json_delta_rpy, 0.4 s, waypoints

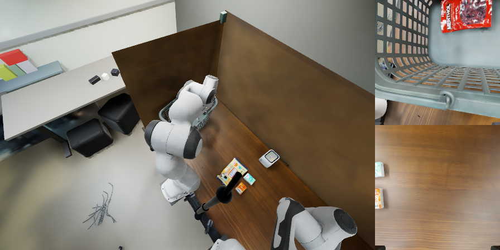R 333 -246 348, 1 -1 -100, 2 -100 1, 78. L 334 497 344, -30 -13 -95, 90 29 -32, 78. Camera -80 52 1201, 29 43 -85, 83 -56 0

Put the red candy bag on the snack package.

{"left": {"position": {"x": -11.4, "y": 162.0, "z": -15.7}, "rotation": {"roll": 2.9, "pitch": 6.3, "yaw": 0.4}}}
